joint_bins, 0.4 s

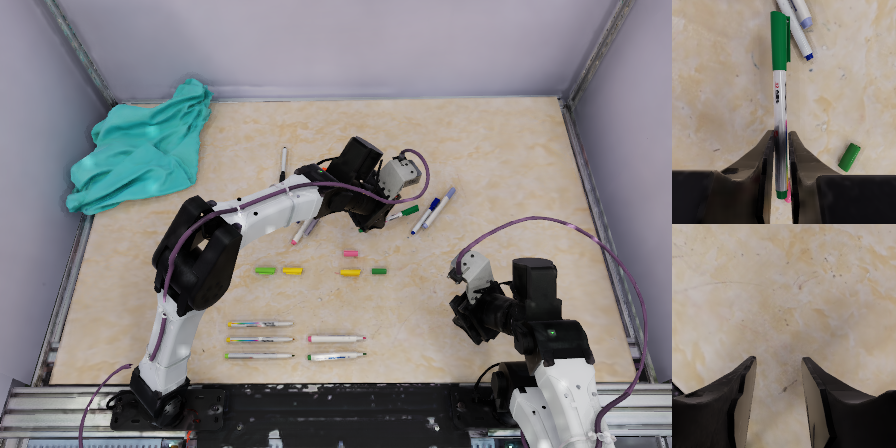R joints 2 27 21 -45 -29 -35, 157 -235 78, 51 50 -69, 72 -70 3, 38. L joints -44 124 95 -23 15 14, 360 -91 68, 24 -60 -76, -90 -43 5, 9. Camera -156 -26 969, 49 2 -87, 0 -100 -3

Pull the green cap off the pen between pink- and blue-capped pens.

204 178 130 192 149 141 113 155 75 59 107 176 177 0
